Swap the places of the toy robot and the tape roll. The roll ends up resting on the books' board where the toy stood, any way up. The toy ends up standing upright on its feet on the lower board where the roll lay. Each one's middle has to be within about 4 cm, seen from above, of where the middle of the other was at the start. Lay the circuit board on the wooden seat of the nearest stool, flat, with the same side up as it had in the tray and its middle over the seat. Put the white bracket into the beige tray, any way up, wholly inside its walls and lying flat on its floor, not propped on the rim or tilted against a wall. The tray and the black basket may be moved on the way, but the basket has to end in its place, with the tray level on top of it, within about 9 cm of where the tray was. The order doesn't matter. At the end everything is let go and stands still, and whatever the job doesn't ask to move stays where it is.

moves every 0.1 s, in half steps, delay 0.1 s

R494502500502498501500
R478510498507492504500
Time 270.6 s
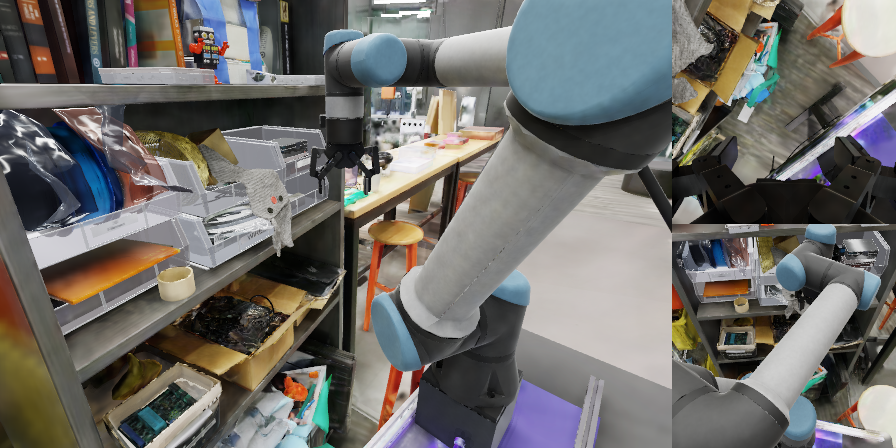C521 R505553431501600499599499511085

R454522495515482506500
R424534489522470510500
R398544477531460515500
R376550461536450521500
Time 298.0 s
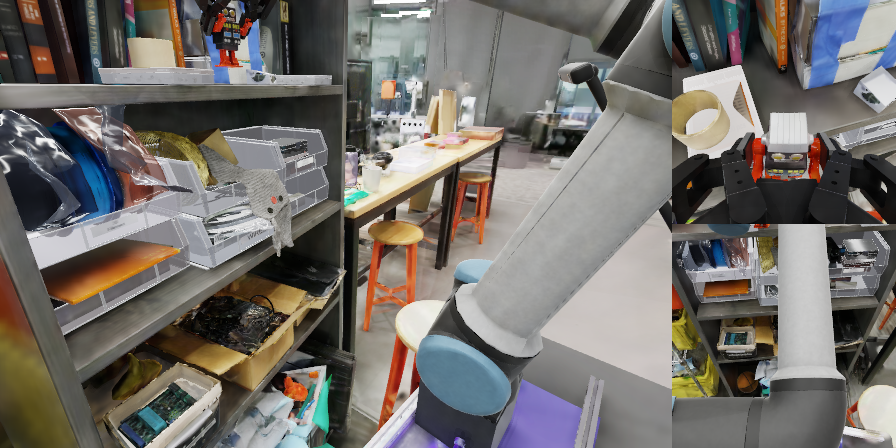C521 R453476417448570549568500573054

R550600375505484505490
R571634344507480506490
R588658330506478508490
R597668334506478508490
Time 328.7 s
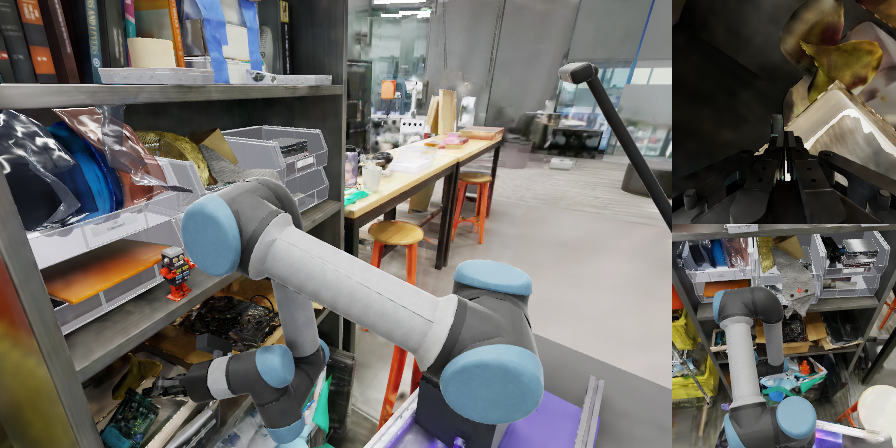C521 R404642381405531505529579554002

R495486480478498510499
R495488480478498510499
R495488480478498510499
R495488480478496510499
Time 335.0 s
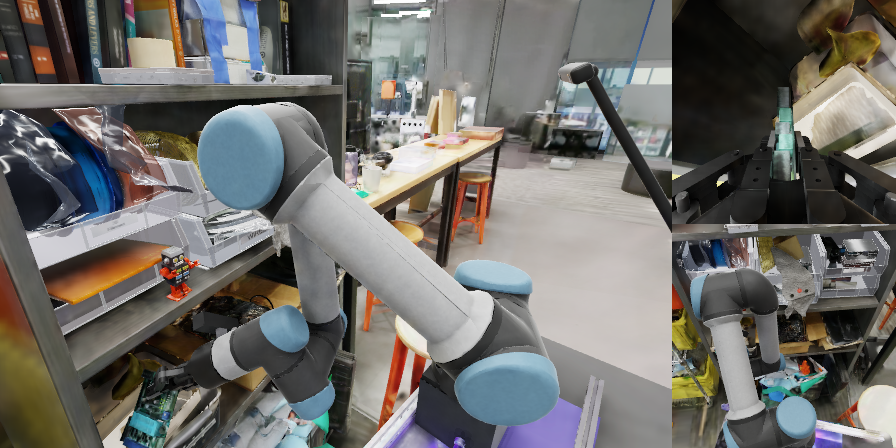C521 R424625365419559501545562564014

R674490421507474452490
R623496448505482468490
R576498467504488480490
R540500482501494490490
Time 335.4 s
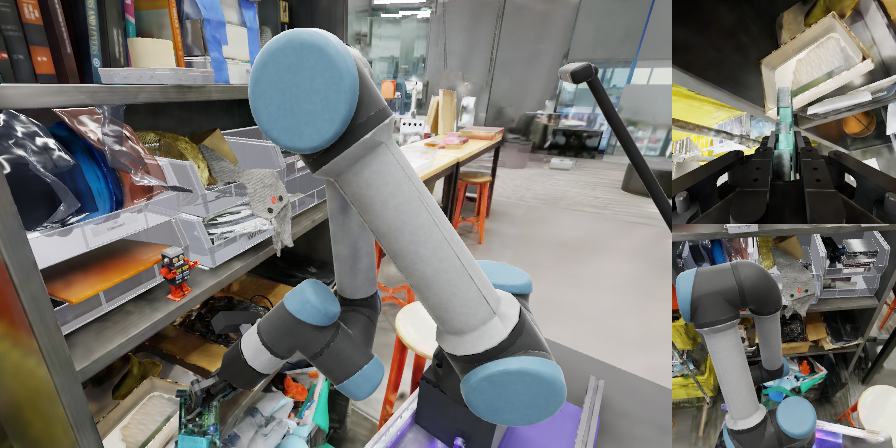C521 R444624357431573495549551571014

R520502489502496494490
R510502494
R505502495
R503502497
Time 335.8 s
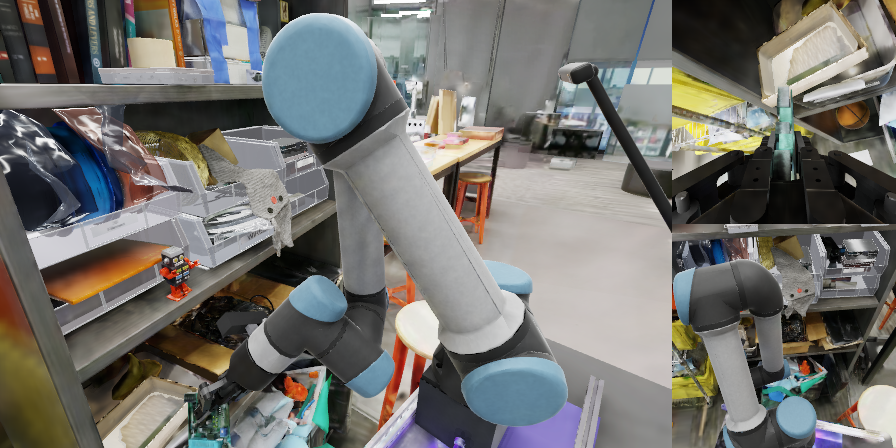C521 R446624356433574495549549572014

hold
hold
hold
hold
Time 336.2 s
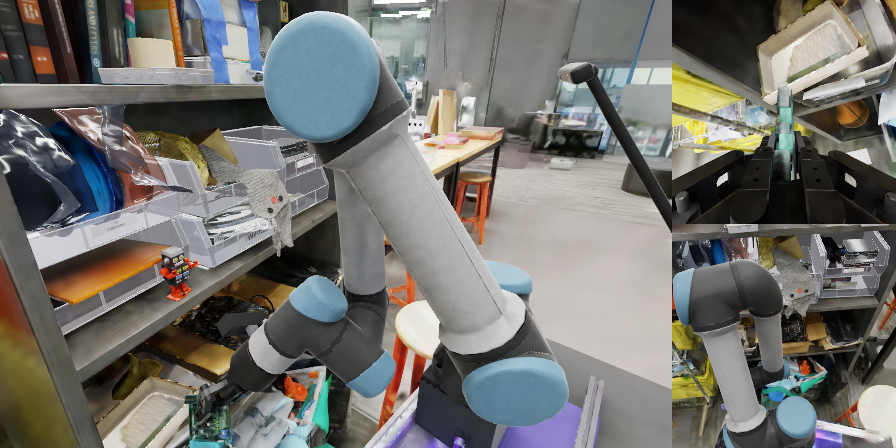C521 R446624355434575495549549572014

R499506510501502498490
R503520532502502492490
R511544565503504482490
R524572605504506470490
R543600641502506457490
R568620669497508445490
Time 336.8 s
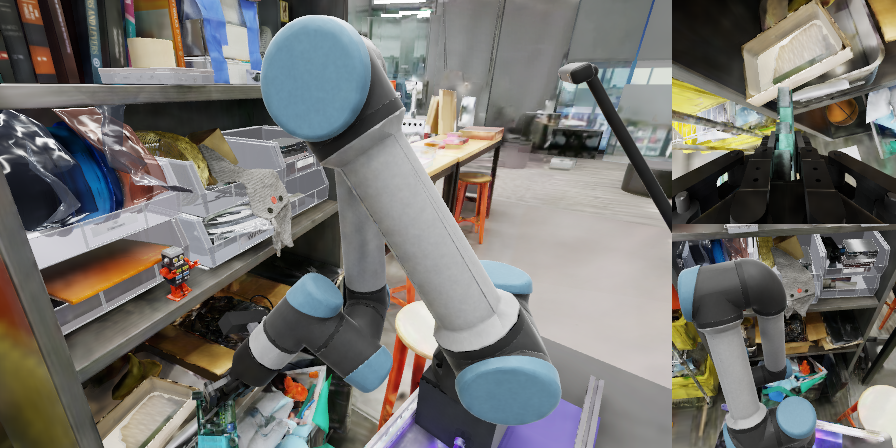C521 R448629364440580497554543572014

R597634686490506439490
R627638688479506436490
R608606641481506451490
R626602627469506454490
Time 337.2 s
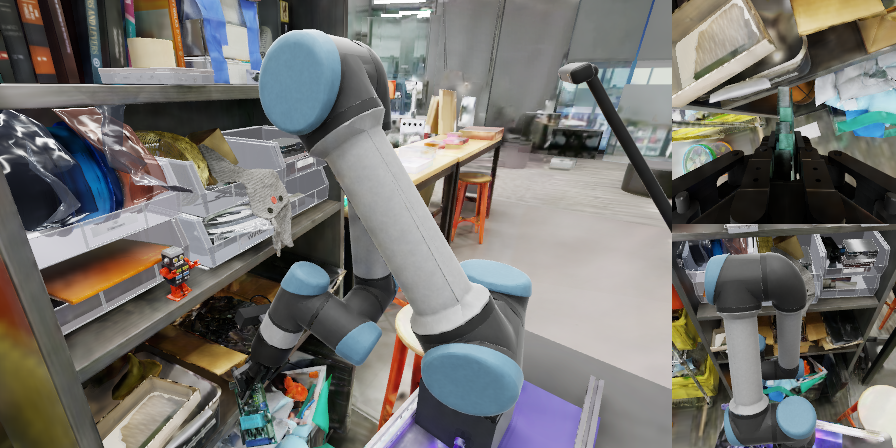C521 R460645386462592496565530569014

R642594609460506457490
R661590598447506460490
R673578580436508467490
R672560555429510478490
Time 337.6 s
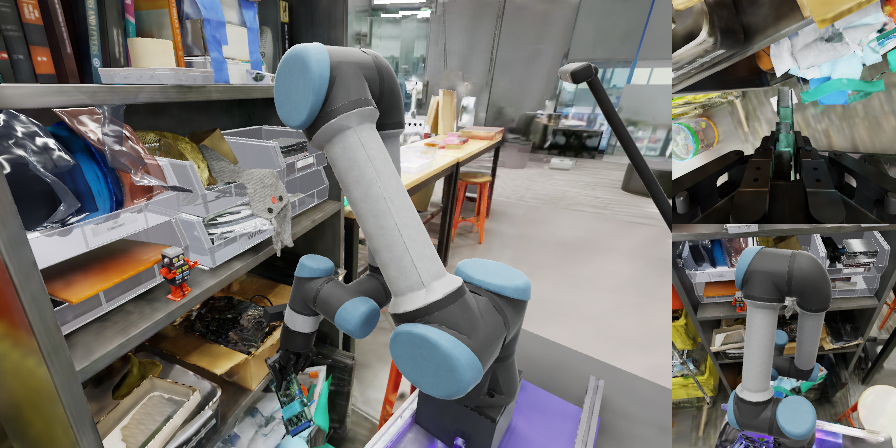C521 R477657399479596481572528563014

R657540532427512492490
R636520512429514503490
R611504498434516512490
R586492491443516517490
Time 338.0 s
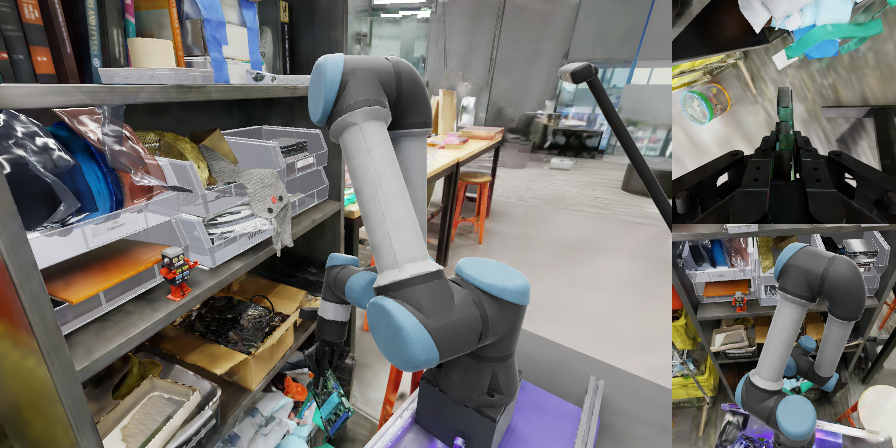C521 R496661403482587454576542549014

R563486491453516518490
R542486491467514515490
R524490494478510510490
R511494497488506507490
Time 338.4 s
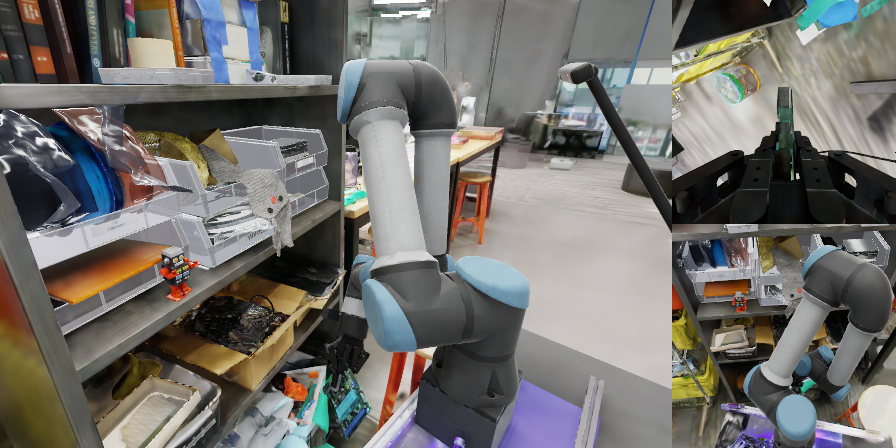C521 R503660402474576441576554536014

R504496499493504504490
hold
hold
R498502514499504504490
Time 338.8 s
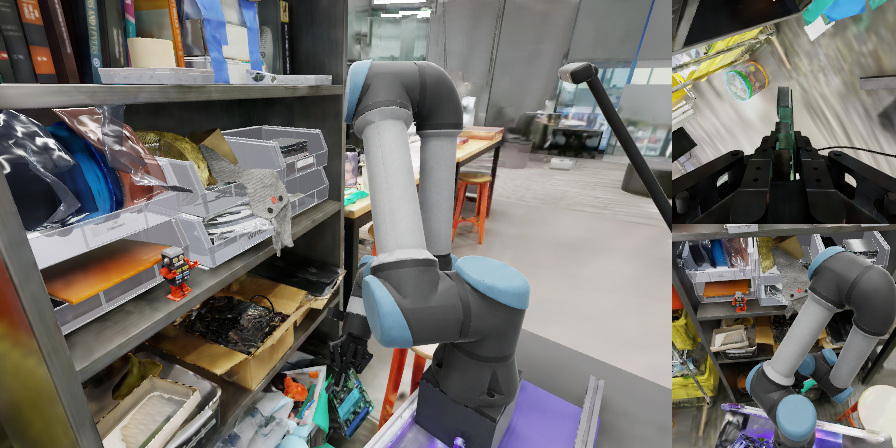C521 R504659402472574439575557533014

R492510550499508512490
R488522607500516523490
R490534676502526536490
R506546749507536550490
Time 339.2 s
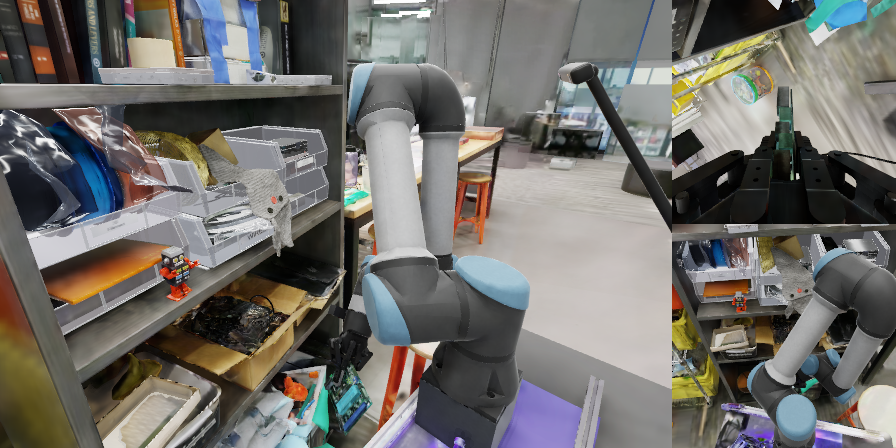C521 R503661410464571440573562530014

R510538713506532543490
R540544761512540551490
R538532696512530539490
R579540749520540547490
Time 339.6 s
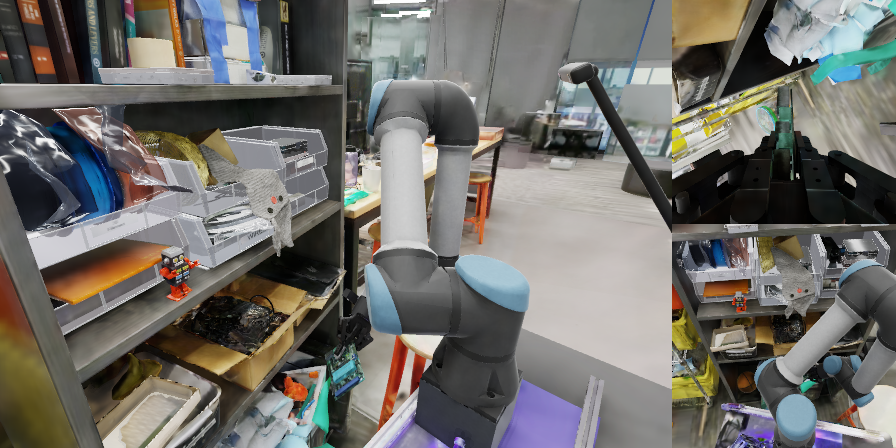C521 R504666438442563449563575521014

R568530692517532536490
R621538748527544545490
R602530691522536533490
R662536742532548540490
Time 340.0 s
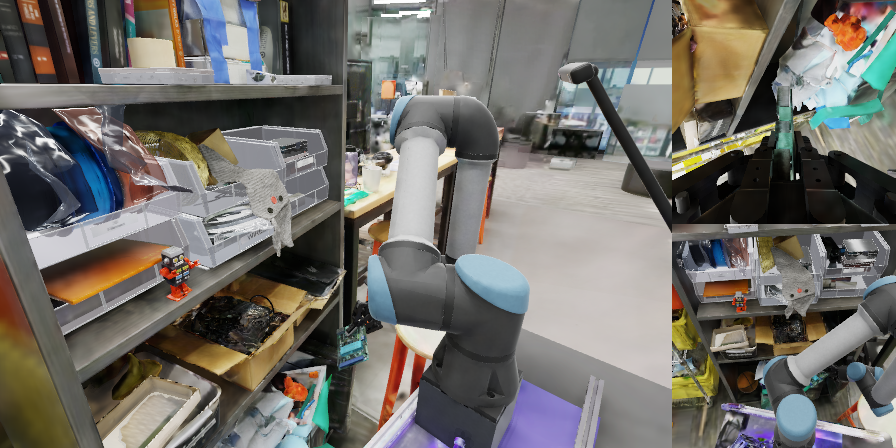C521 R515670465425555464552583519014

R633528683525538530490
R699534721536550535490
R661526666528540525490
R724532691538550527490
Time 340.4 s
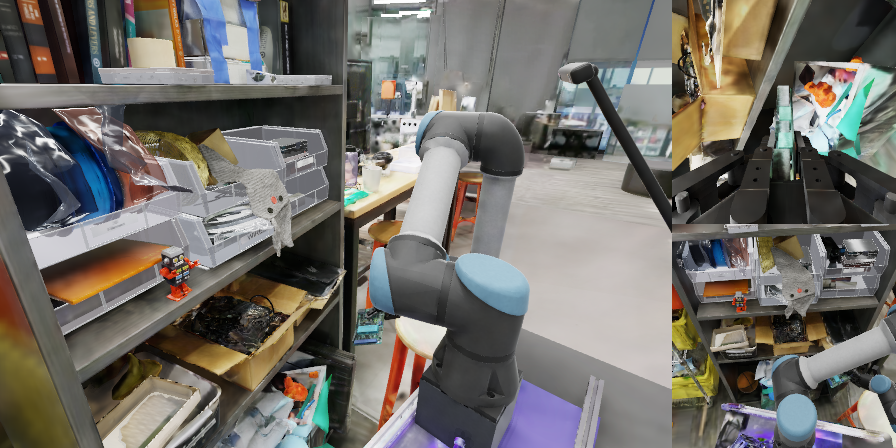C521 R534674490413546486543588520014

R679524640530540519490
R735528654538550521490
R683522610529538515490
R727524614535546514490
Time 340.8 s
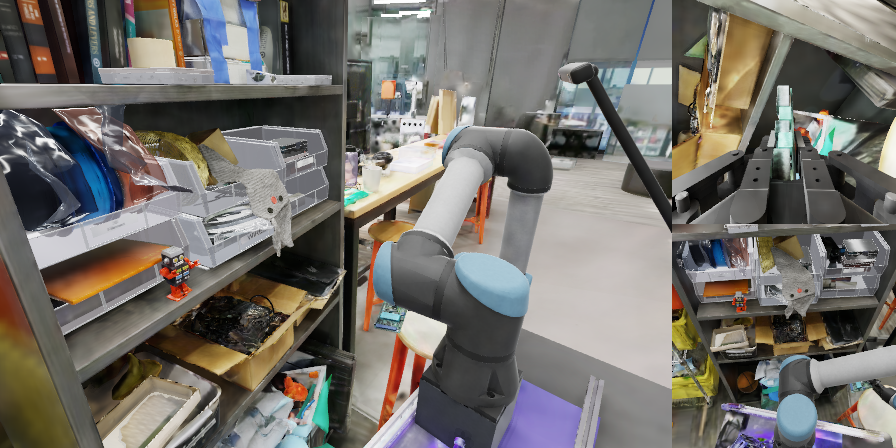C521 R558677509408538509539588525014

R747526603538548513490
R700520580531538509490
R692518565529536506490
R650514545522528504490
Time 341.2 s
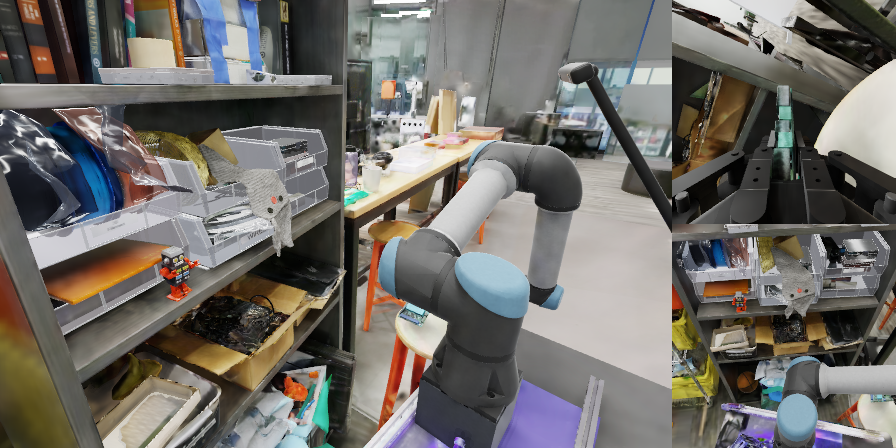C521 R584679521410531530540587530014

R603510527514520502490
R564508516508512500490
R533504509504506499490
R513504504
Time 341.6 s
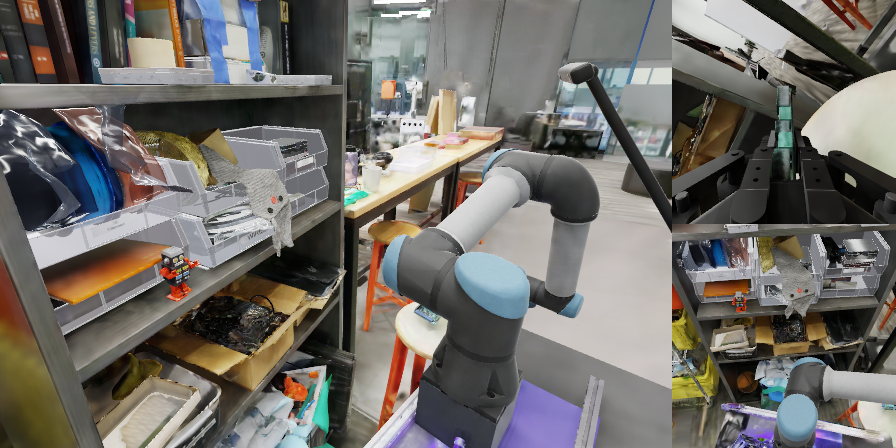C521 R597680524412528539542585532014

R503502503
hold
hold
hold
R498512501
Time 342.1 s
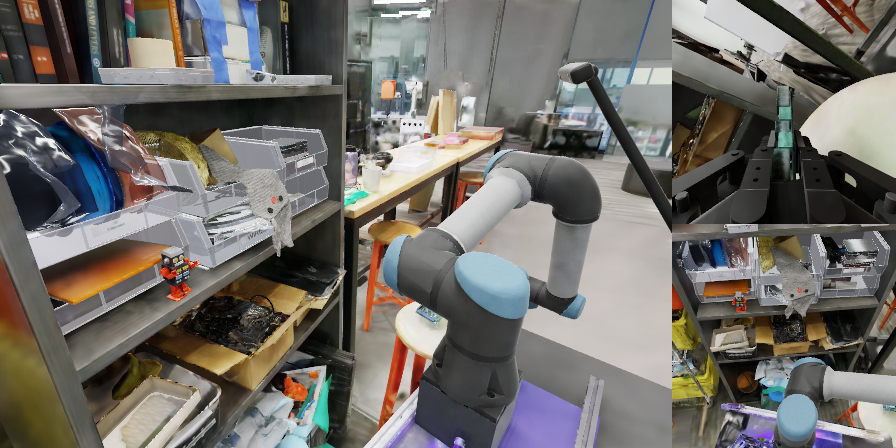C521 R597680524413528540542585532014

R498524499
R498536499
R498534499
R498532499
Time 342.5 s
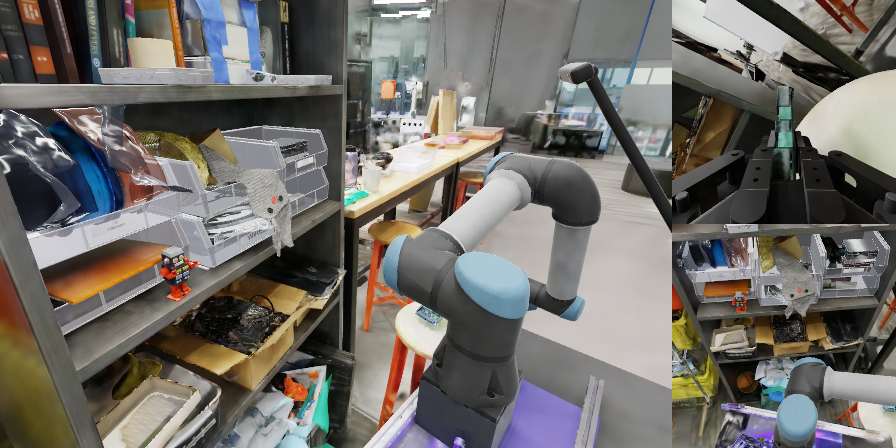C521 R597683524413528540542585532014

R498526499
R498522499
R498518499
R498512499
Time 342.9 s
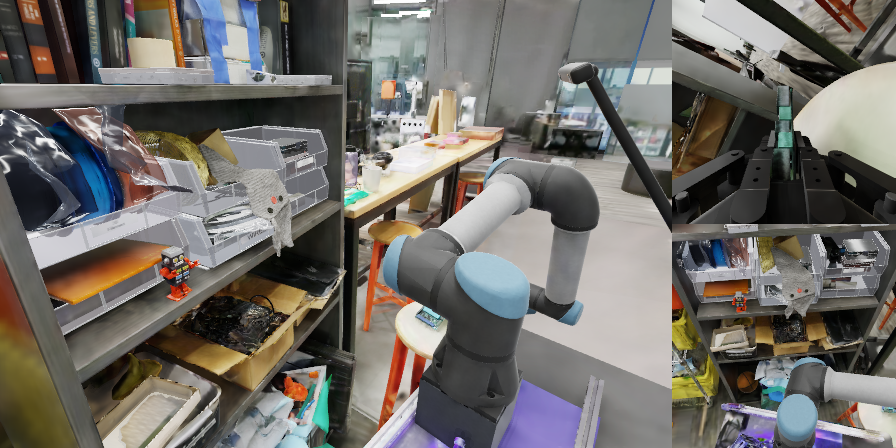C521 R597687524413528540542585532014

R498508499
R496508499500500500527
R494510498500500500527
R501516502500500500527
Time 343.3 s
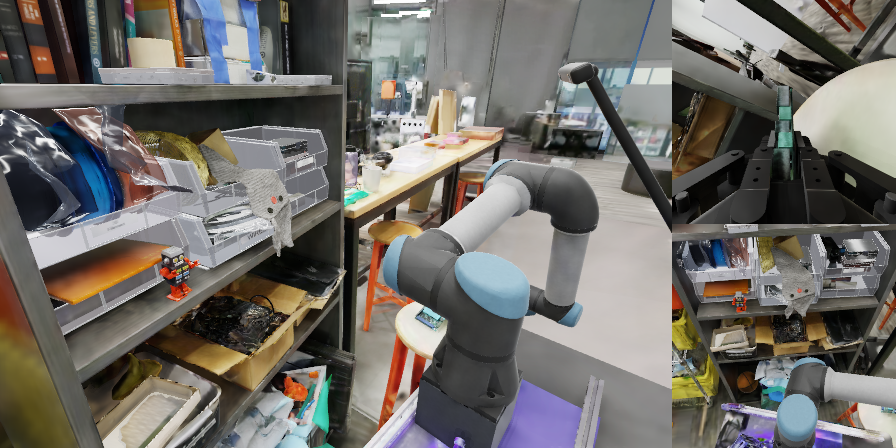C521 R597688524413528540542585532014

R508524509500500500527
R513526512499500502523
R522522519499500502508
R527514522
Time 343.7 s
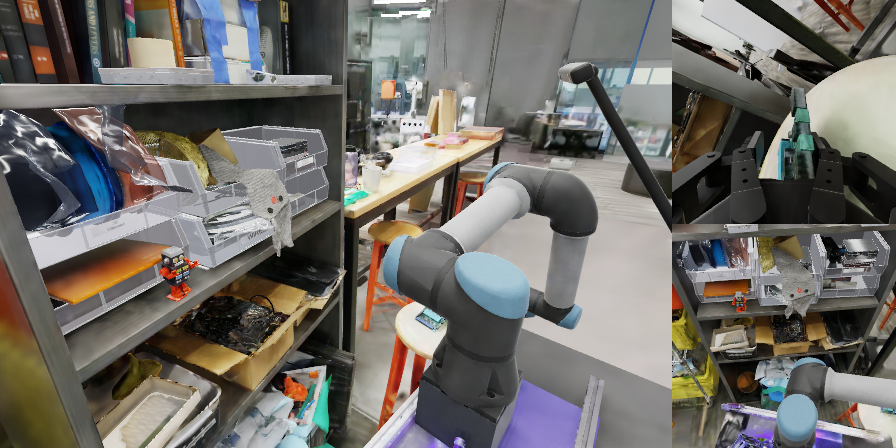C521 R598691525413528540542585532041

R530508525
R534504526
R536502527
R536502527
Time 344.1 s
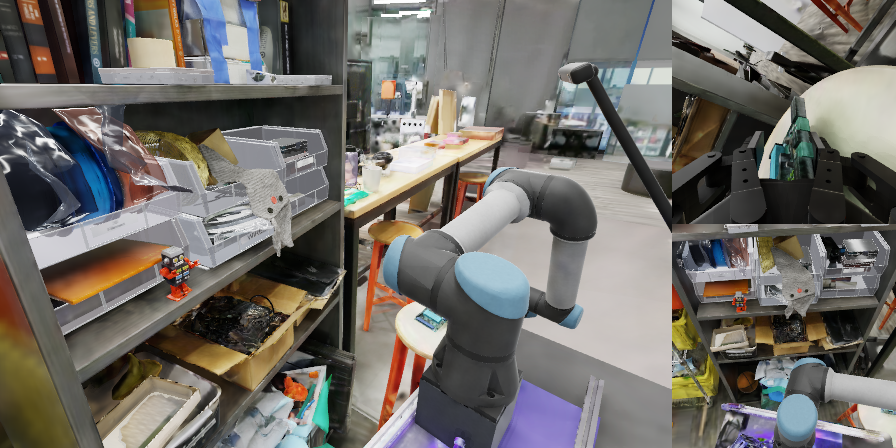C521 R602692528413528540542585532040

R529500521
R523488515
R518476511
R514466508
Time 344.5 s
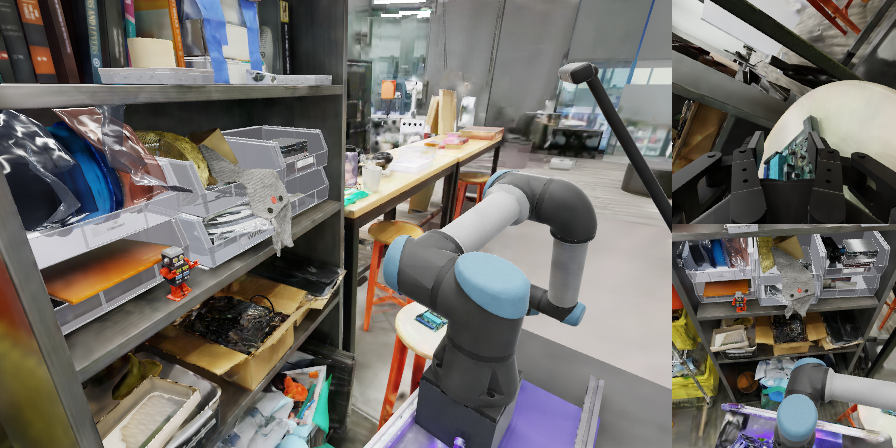C521 R605691531413528540542585532040

R514456508
R516450509
R514446508
R514446508
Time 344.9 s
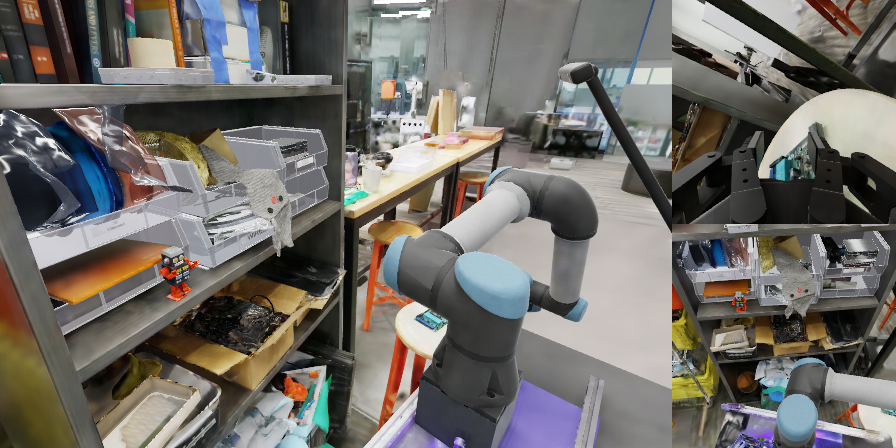C521 R606687532413528540541585532040

R514448508
R511458505
R510470503
R506480502
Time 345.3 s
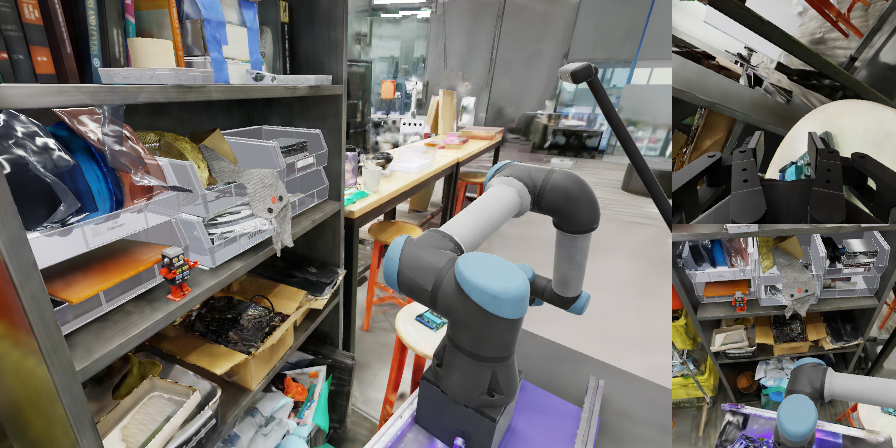C521 R607682533413528540541585532040

R506486502
R504488499
R504490499
R504492499
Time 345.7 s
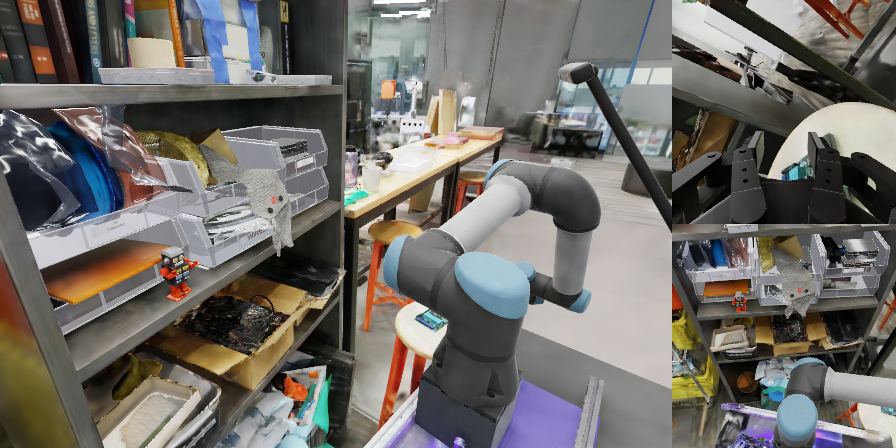C521 R608681533413528540541585532040

R502494499
hold
hold
hold
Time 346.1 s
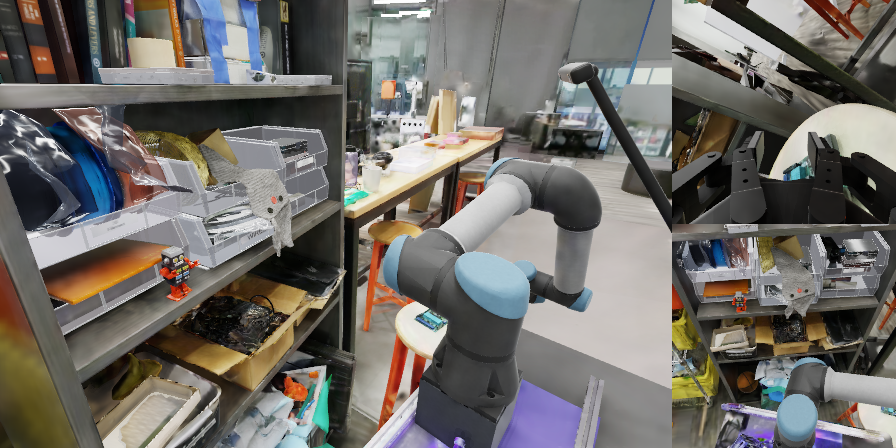C521 R608680533413528540542585532040

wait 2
R497498503499496498500
R488482511497490495500
R478458525492480491500
R462426539486468484500
R445388553482456476500
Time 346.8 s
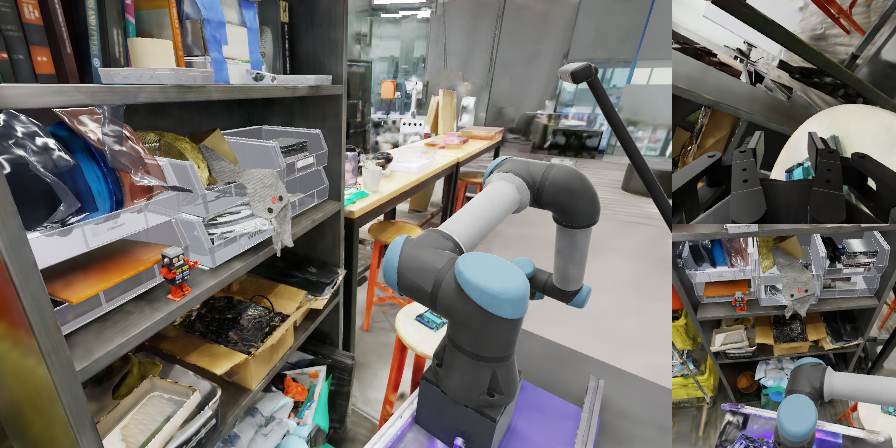C521 R607678534411531535542585532040

R426350562476444466500
R408310569471434456500
R389268570469428448500
R407310555475444456500
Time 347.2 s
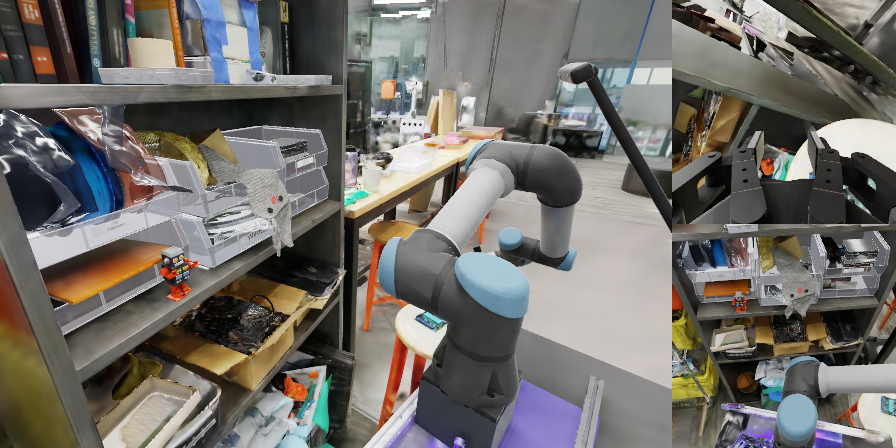C521 R598659541411546509546582534040

R393276549475440447500
R377240538478438438500
R399286527484452448500
R381238516485448435500
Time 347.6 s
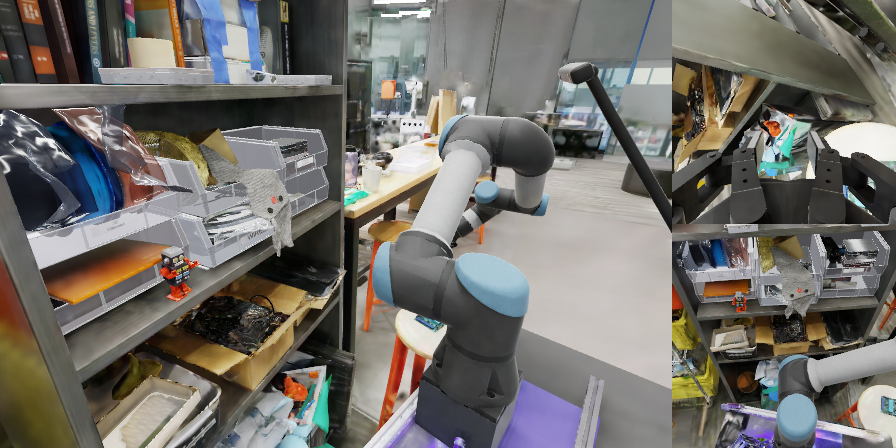C521 R585632547425564482554575539040

R410302508491462452500
R389248495492456440500
R414304494495468453500
R391240475499462437500
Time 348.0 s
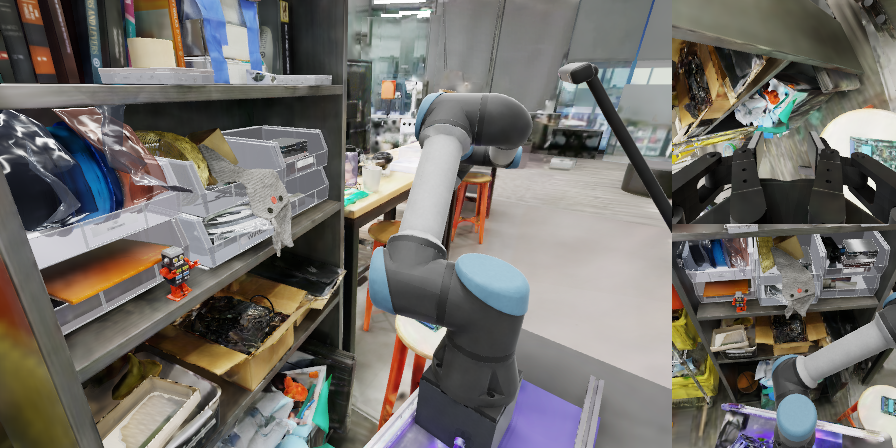C521 R573605547446577467563563546040

R413296477501472452500
R390232454505466437500
R415292461505474452500
R396228433512470437500
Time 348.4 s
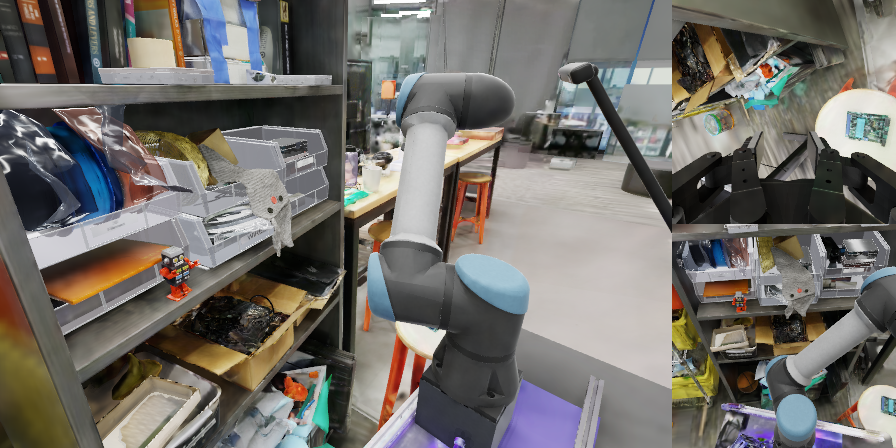C521 R562578544470587462569548555040

R420288444512476451500
R404228413519472439500
R427290429518480453500
R416236395525476443500
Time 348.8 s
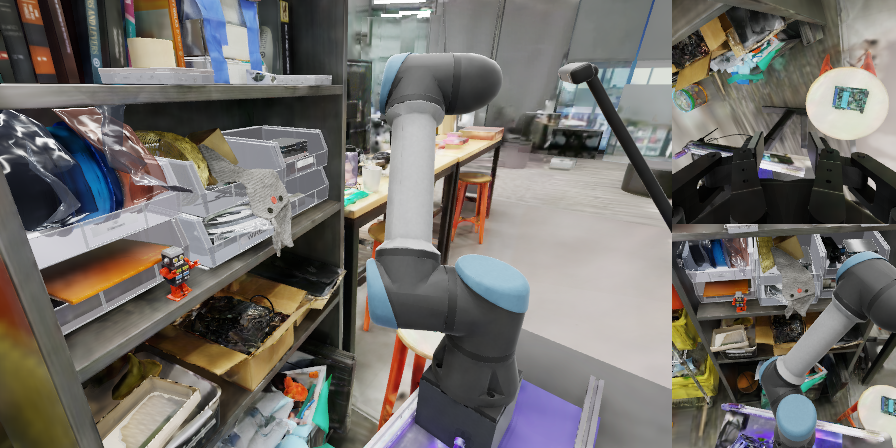C521 R551549536495593465571528565040

R437296415520484458500
R431248383529480448500
R448306406524486461500
R446266375532484455500
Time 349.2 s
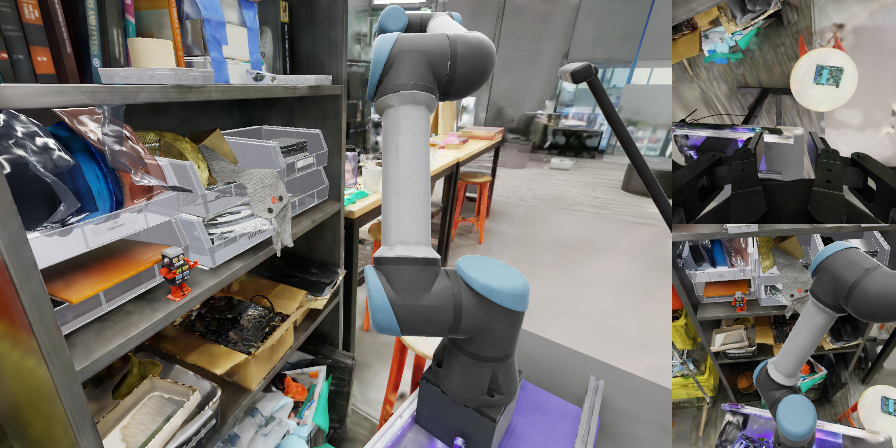C521 R544522524517595474569507572040

R459320401524488465500
R459288372532486461500
R465270351537486458500
R475314376530488467500
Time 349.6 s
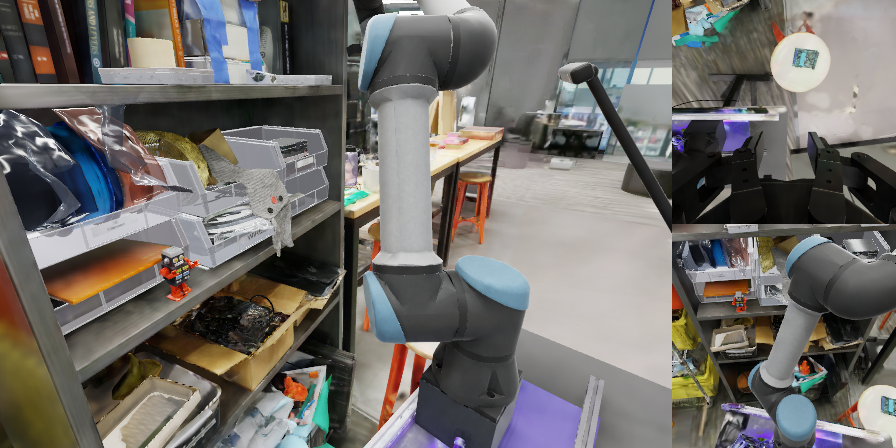C521 R539497510533593487564488575040

R482312366534490468500
R489326370533490470500
R493344379532492474500
R497376401526494480500
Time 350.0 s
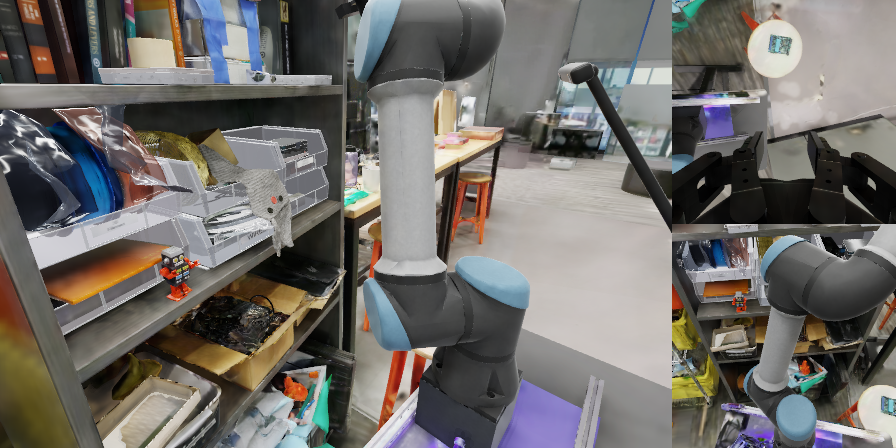C521 R537475495546589501558469575040

R498416433518496487500
R499450460510498493500
R498474479505498495500
R496486491
